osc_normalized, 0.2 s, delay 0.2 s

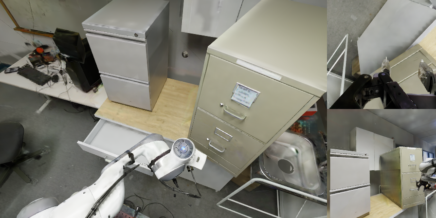R 473 -312 266, 34 -3 -94, 71 66 23, 43. Camera 96 -345 1110, 58 25 -77, 40 -92 0

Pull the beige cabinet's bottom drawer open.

[0.035, -0.111, 0.031, 0.081, -0.064, -0.092, -0.03]
